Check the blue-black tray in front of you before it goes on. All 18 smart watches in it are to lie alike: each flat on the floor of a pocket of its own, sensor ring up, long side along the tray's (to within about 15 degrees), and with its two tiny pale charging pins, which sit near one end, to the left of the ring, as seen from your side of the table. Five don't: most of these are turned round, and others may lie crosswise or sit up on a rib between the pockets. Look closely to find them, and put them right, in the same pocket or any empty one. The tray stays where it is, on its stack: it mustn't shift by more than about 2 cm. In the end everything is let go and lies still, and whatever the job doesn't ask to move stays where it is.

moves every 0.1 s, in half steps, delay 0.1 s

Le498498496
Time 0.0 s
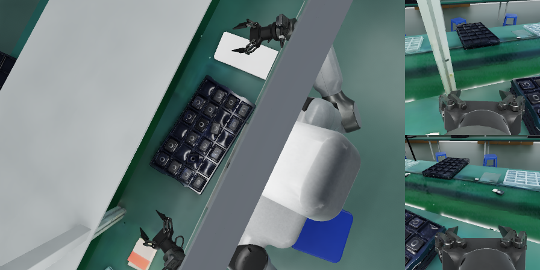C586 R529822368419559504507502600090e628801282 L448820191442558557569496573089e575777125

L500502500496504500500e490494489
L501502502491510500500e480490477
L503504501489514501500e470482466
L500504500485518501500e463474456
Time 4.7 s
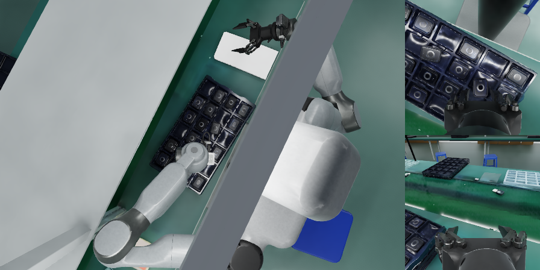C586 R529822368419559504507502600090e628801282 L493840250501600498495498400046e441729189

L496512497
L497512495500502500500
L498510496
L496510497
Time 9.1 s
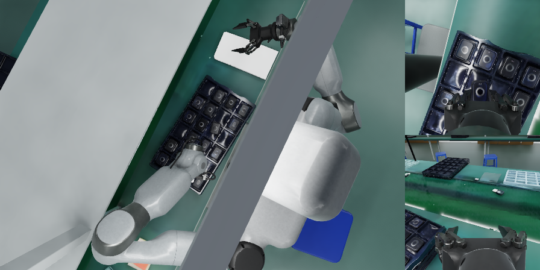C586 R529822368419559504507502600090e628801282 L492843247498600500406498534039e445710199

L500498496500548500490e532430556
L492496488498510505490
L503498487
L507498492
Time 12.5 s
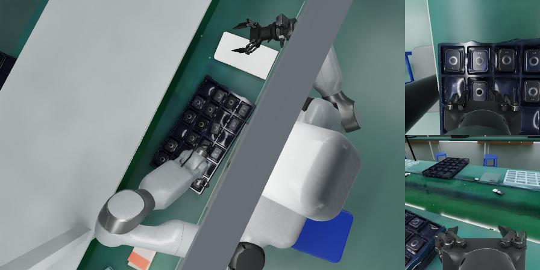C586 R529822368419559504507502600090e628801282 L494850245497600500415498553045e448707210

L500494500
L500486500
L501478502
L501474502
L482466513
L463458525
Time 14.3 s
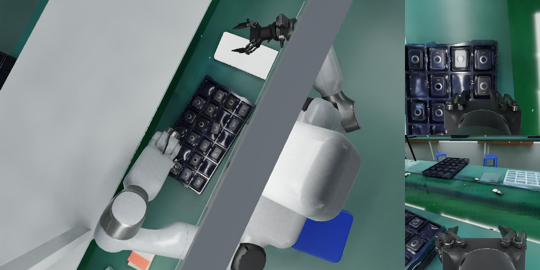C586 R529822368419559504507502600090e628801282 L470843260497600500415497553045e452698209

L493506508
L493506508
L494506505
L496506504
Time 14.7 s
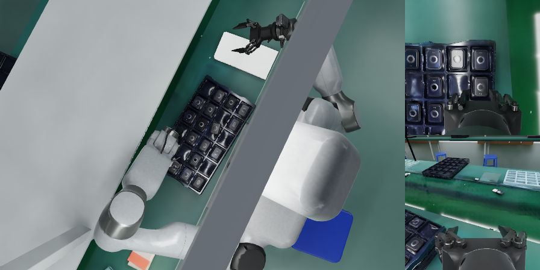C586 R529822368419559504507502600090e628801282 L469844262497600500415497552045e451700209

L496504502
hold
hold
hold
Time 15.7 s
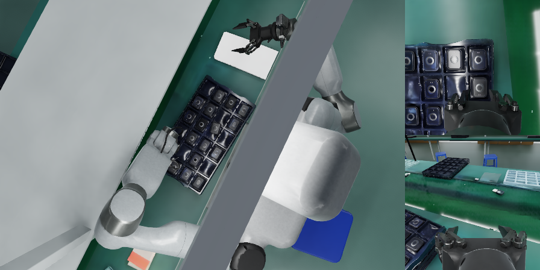C586 R529822368419559504507502600090e628801282 L469847262497600500416498555045e450701210

L498510501e491518491
L501506502
L499502503
L497506504
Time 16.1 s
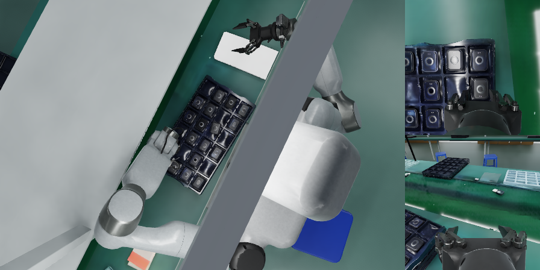C586 R529822368419559504507502600090e628801282 L469848261497600500416498555045e449704210

L497508504
L498506501
L498508501
L498510501
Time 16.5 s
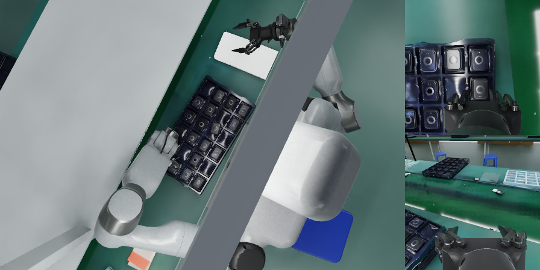C586 R529822368419559504507502600090e628801282 L469850262497600500416498555045e449705210

L500508500e495514494
Le494510492
hold
L499500503500500500484
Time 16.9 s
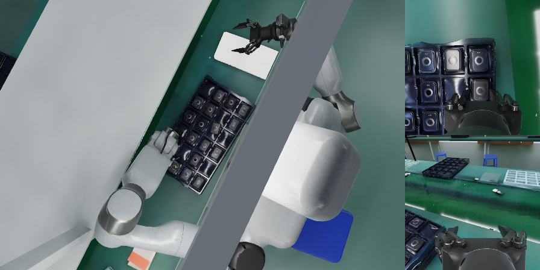C586 R529822368419559504507502600090e628801282 L469851261497600500416498555045e448707209

L499500503500500500484
L501500502500500500489
L500498500500500500492
L500500500500500500492
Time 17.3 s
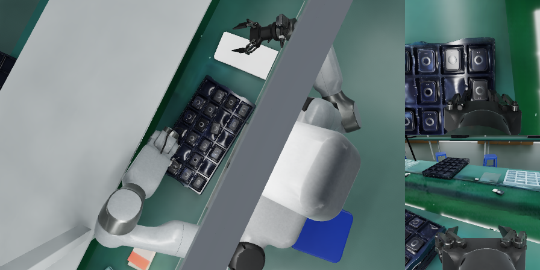C586 R529822368419559504507502600090e628801282 L469851262497600500416498555039e448706209

L500500500500500500491
L500494500
L500490500
L500482500
L498478501
L498462501
L500448500
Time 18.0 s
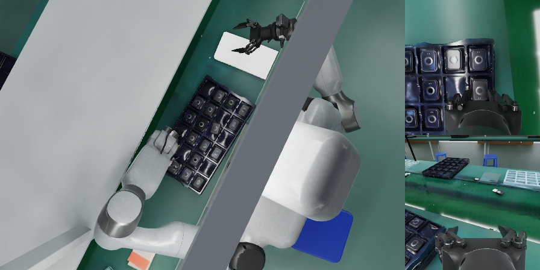C586 R529822368419559504507502600090e628801282 L469846262497600500416498555039e449703207

L495464471502492499490
L491488442502486499490
L495500440497488499490e504478471
L496500442497488499490e508472480
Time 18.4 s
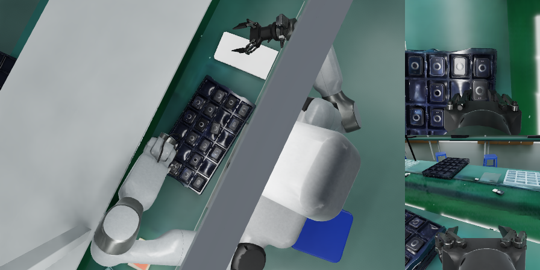C586 R529822368419559504507502600090e628801282 L468842254498600500413498549039e449698199

L488498435501486502490
L492500439500488500490
L501500470499464498490e501494484
L500498496500438500490e501500497
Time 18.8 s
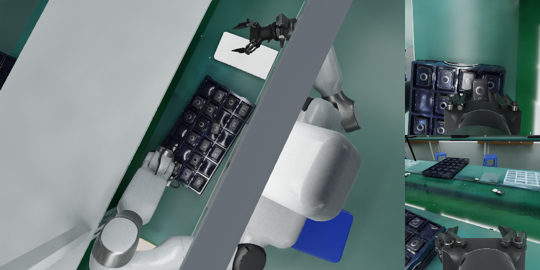C586 R529822368419559504507502600090e628801282 L467842244498600500406498533039e449696193

L497498499499416503490
L502500499500398500490
L504502498501390497490
L503500501500390500490e492516493
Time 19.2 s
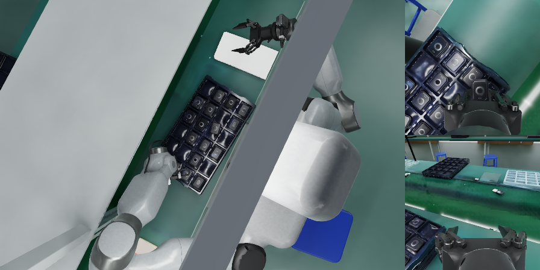C586 R529822368419559504507502600090e628801282 L467842245499600498408498462039e447699190

L501500502500392500490e492518493
L500500500500392500490
L497500499500390500490
L499500503500392500490
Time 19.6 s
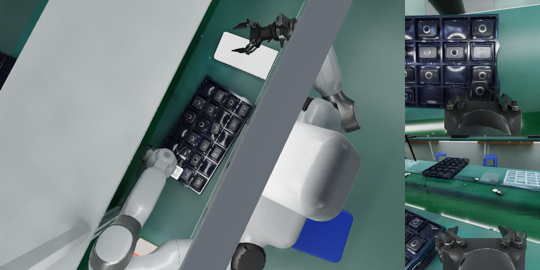C586 R529822368419559504507502600090e628801282 L467841245500600498467498406039e445705187

L501502502500392500490
L501502502500392500490
L501500502499392498490
L500500504502392499490
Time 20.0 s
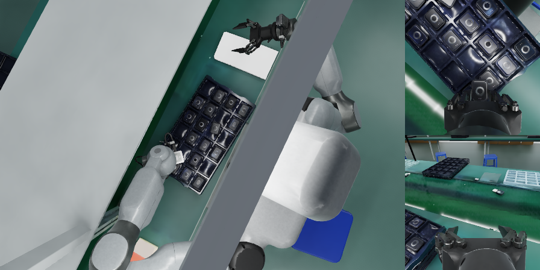C586 R529822368419559504507502600090e628801282 L466841246502600498547497412039e443710184

L500500504502408499490
L481498494496414506490e534392592
L478498515495440509490e532426591
L484498539497470508490e526456590
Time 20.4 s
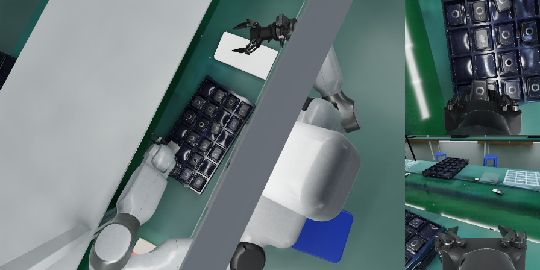C586 R529822368419559504507502600090e628801282 L468842249505600500584496446039e446704192

L491498549499496507490
L494500528
L502500526e520480546
L503502525e524476553
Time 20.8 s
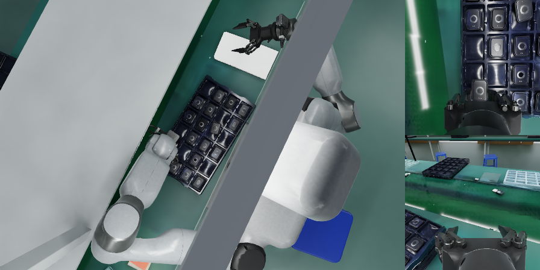C586 R529822368419559504507502600090e628801282 L468842256503600500585498448039e449699204

L495498527
L495500521
L499500516
L502500513e514488524
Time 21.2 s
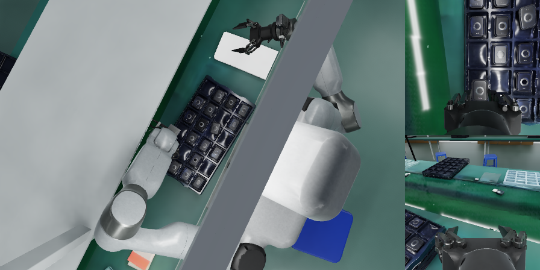C586 R529822368419559504507502600090e628801282 L468842261501600500585499447039e452697210

L501500511501500502490e517486525
L495498509
L497500508
L499500512
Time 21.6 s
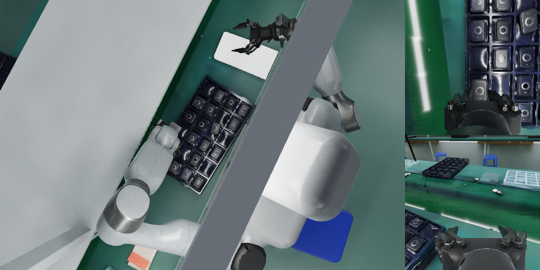C586 R529822368419559504507502600090e628801282 L468842263501600501585500447039e454696213

L500500509
hold
hold
hold
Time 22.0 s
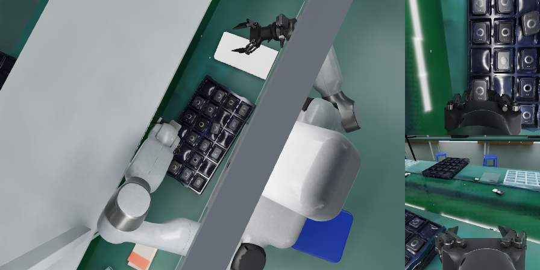C586 R529822368419559504507502600090e628801282 L468842264501600501585500447039e454697214

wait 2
L499504498
L498508496
L498510496
L496508497
L496508497
L495510498
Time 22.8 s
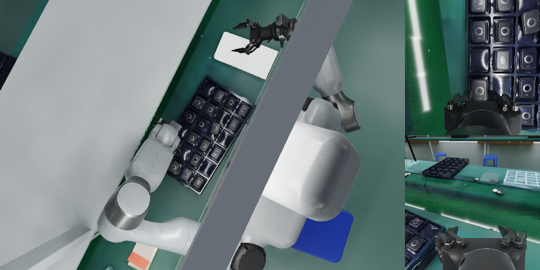C586 R529822368419559504507502600090e628801282 L468843264501600501585500447039e454698215

L494512496
L495510498
L497510499
L497510499
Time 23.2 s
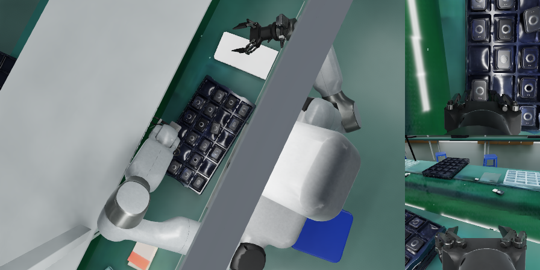C586 R529822368419559504507502600090e628801282 L468845264501600501585500447039e453699215

L497512499
L496508500
L496508500
L497508499
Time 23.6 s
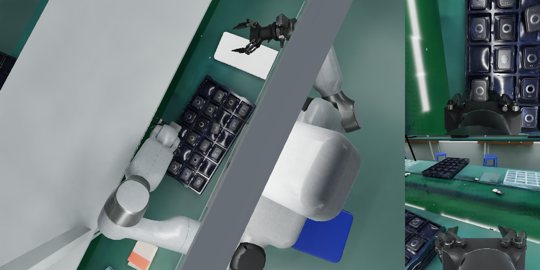C586 R529822368419559504507502600090e628801282 L468847264501600501585500447039e453701216

L497510499
L497512499
L496510500
L497508499
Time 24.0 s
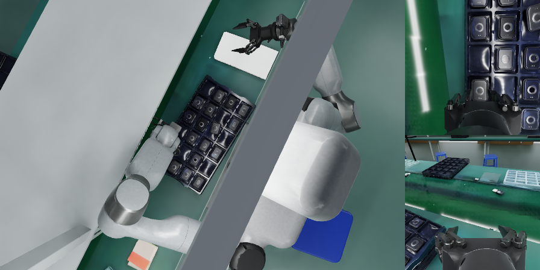C586 R529822368419559504507502600090e628801282 L468849263501600500585499447039e452702216

L496510500
L497508499
L497506499
L498504501
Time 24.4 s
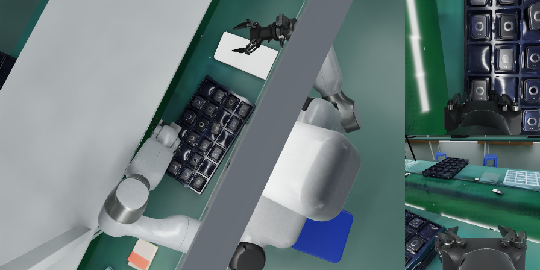C586 R529822368419559504507502600090e628801282 L468850263501600500585500447039e452703217

L497502499500500500514
L496500500500500500507
hold
hold
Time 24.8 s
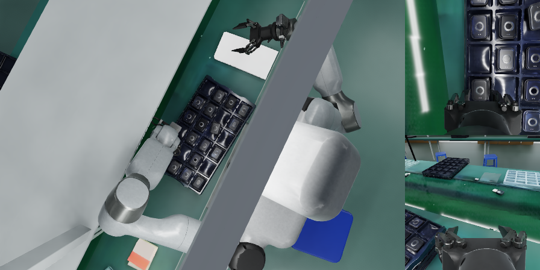C586 R529822368419559504507502600090e628801282 L468850263501600500585499447046e452703217

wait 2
L498492501
L500486500
L500478500
L502474499
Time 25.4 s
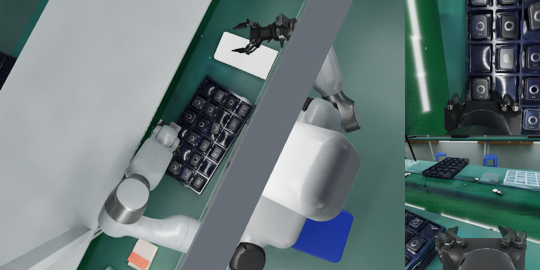C586 R529822368419559504507502600090e628801282 L468848263501600500585500447046e453701216

L514468484
L530466465
L541470453
L545474447
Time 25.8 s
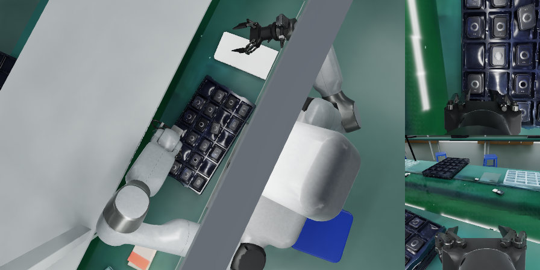C586 R529822368419559504507502600090e628801282 L471842258500600501585500447046e453696212

L542478450
L542484450e510472488
L547488446499502498500e512474492
L541492444
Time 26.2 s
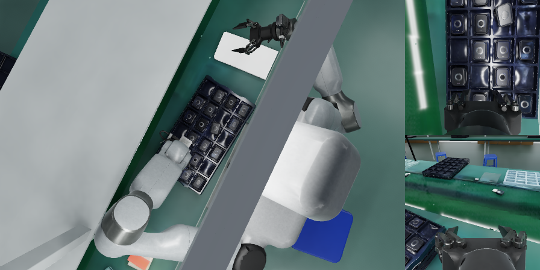C586 R529822368419559504507502600090e628801282 L480839248501600501585500447046e454692207

L542498446
L543504443
L545504447
L542510450e498504505
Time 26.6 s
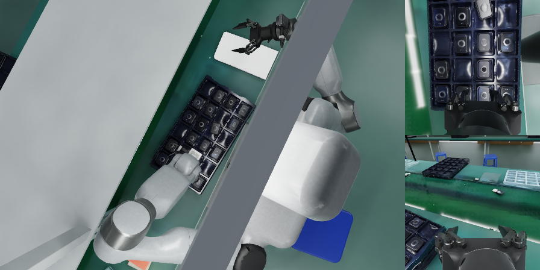C586 R529822368419559504507502600090e628801282 L487839237500600501585500447046e454691205

L537514457498500496500e497508508
L531514458
L524512468
L521508474
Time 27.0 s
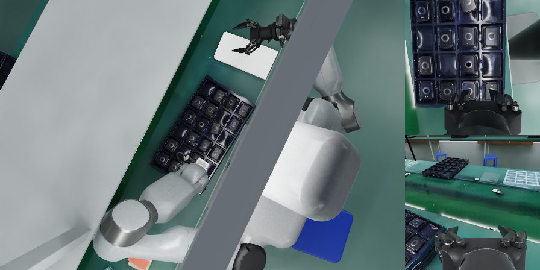C586 R529822368419559504507502600090e628801282 L493842230501600500584499446046e453693206

L517508480
L514510484
L512510488
L510508488
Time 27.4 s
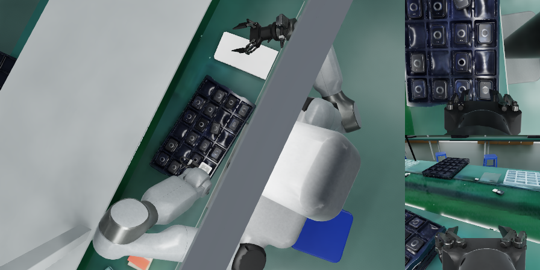C586 R529822368419559504507502600090e628801282 L495843228502600500584499446046e452696206

L509506491
L511506490
L510506488
L508506489
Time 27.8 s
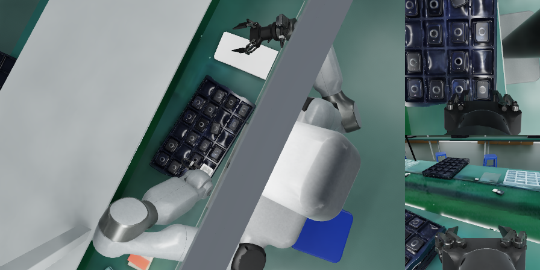C586 R529822368419559504507502600090e628801282 L496844226502600500585499447046e451697207

L506504495
L504502498
hold
hold
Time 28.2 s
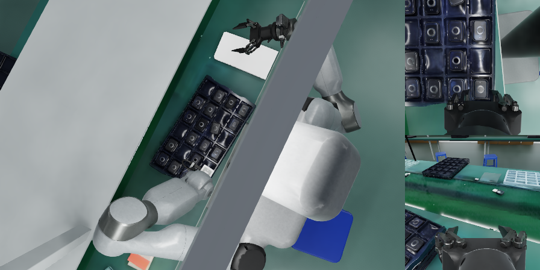C586 R529822368419559504507502600090e628801282 L497845225502600500585498447046e451698207

L501504497499502498500
L501508497
L498510496500504500500
L498510496
L496510496e492514493
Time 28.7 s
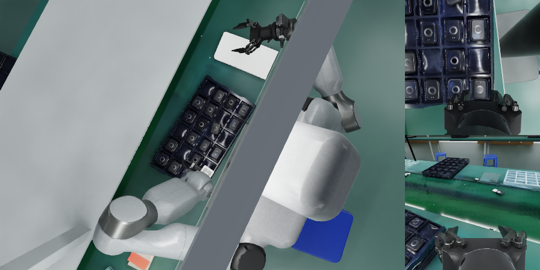C586 R529822368419559504507502600090e628801282 L497847225503600500583498445046e450700207

L496510497500504500500e491514491
L496508497
L498510496
L497510499
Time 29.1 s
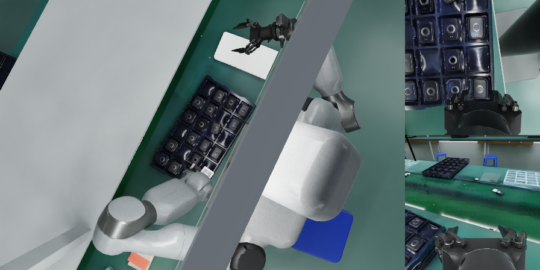C586 R529822368419559504507502600090e628801282 L497848224503600500582498443046e449702207

L498508501
L498508501
L498510501
L498508501
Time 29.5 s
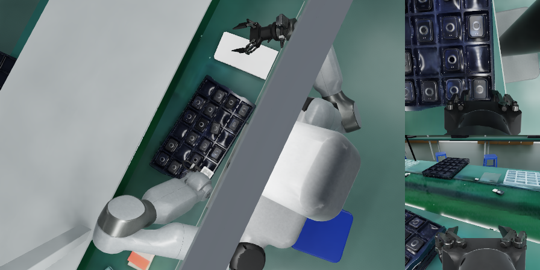C586 R529822368419559504507502600090e628801282 L497850224503600500582497443046e449703207

L498506501
hold
L498502501500500500484
L498500501500500500484
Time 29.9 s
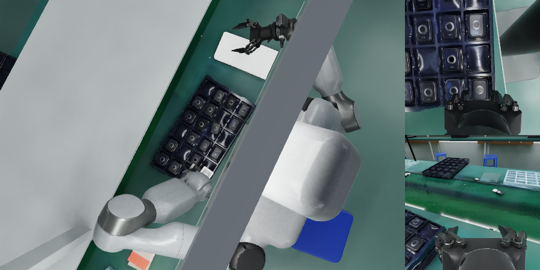C586 R529822368419559504507502600090e628801282 L496851224503600500582498443041e449704208

L500500500500500500489
L500500500500500500491
L500500500500500500491
L500500500500500500491
L500494500
L500490500
L500482500
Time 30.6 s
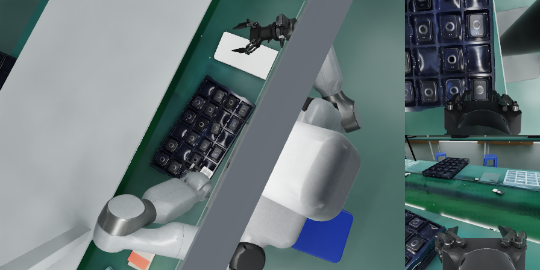C586 R529822368419559504507502600090e628801282 L496850224503600500582498443039e449703208

L500478500
L501478502500516500490
L501478502500532500490
L498486501501550502490
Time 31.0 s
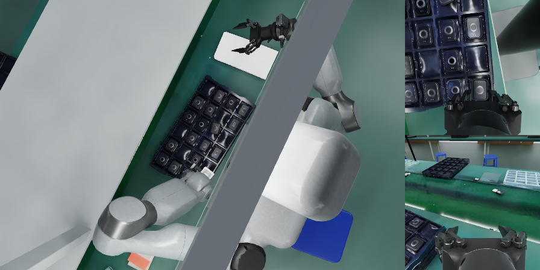C586 R529822368419559504507502600090e628801282 L497846225503600500575497434039e452698209

L498496496501562502490
L499498494498582501490e523484538
L497498495498600501490e520486530
L498498496498604501490
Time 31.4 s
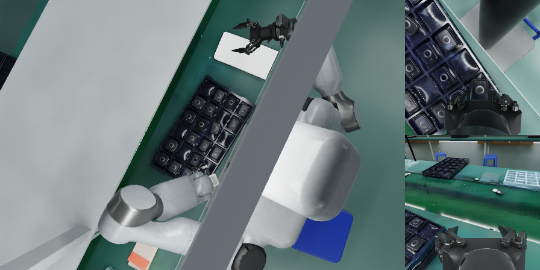C586 R529822368419559504507502600090e628801282 L497845225502600499522499402039e456694216

L499498494498606501490
L498498496498606501490e494504492
L500500496498606501490e492504488
L502500499500608500490
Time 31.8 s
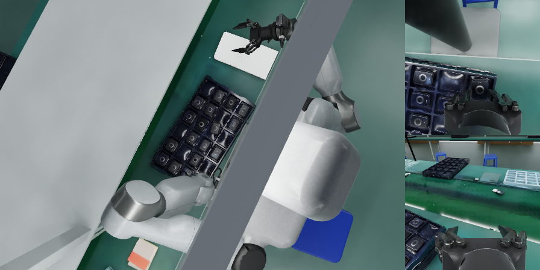C586 R529822368419559504507502600090e628801282 L497845224499600498444498418039e458693218

L502500495500606500490
L496498493498604501490e496498488
L497498495498604501490e493498486
L497500499501604502490
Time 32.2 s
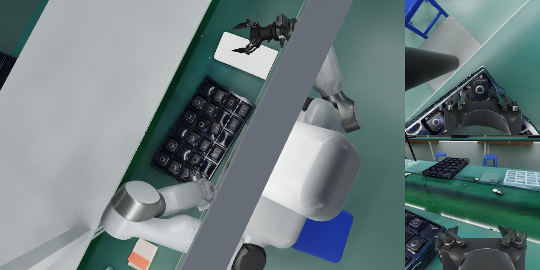C586 R529822368419559504507502600090e628801282 L498845223498600498401498486039e458692218

L496500497501604502490
L498498496498586501490e496496488
L496498497498566501490e494496483
L500498504502534499490
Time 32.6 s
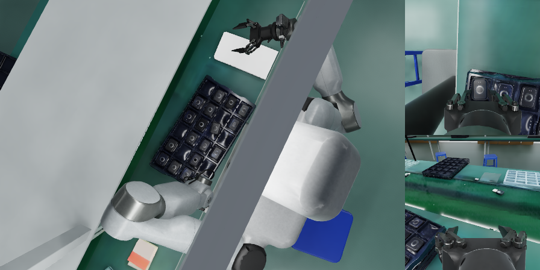C586 R529822368419559504507502600090e628801282 L497845222497600500414498550039e458692217

L499500503502506499490
hold
hold
hold
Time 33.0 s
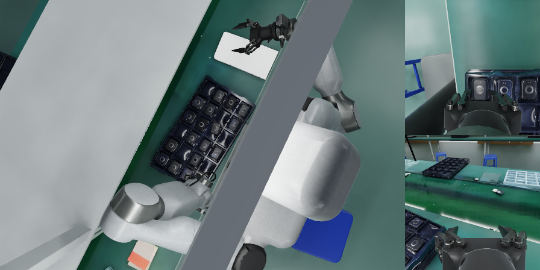C586 R529822368419559504507502600090e628801282 L497846222498600501415498553039e457693215

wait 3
L501504502
L502508504
L502510504e469530464
L501508502e462534450
L506506508
L504506509
